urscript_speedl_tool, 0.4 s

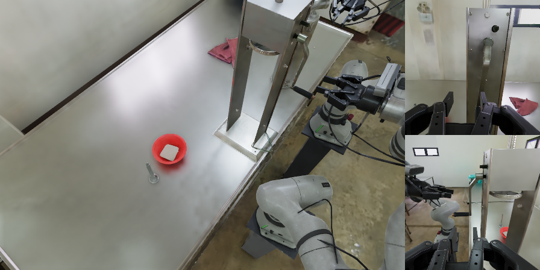R 489 574 830, -61 28 -74, -77 0 64, 30. L 376 604 554, -78 17 61, 61 -1 79, 50. Camera 1198, -1 85 52, 100 1 0

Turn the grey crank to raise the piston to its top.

halt
